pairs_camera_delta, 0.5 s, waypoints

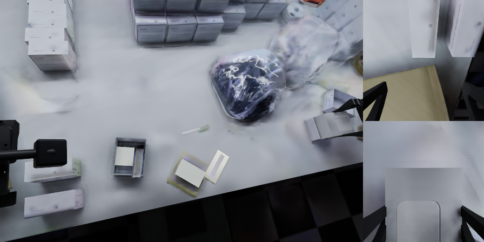R 519 9 669, -60 31 74, -16 -95 27, 75. L -318 86 371, -32 32 89, 18 95 -27, 89. Camera 608, 19 -30 -93

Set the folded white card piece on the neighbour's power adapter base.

R: position x=-1 y=+0 z=+1 rotation rx=+0.3 ry=-0.4 rz=+0.7 grip=+15 | L: rotation rx=+0.1 ry=+0.0 rz=+0.0 grip=+1
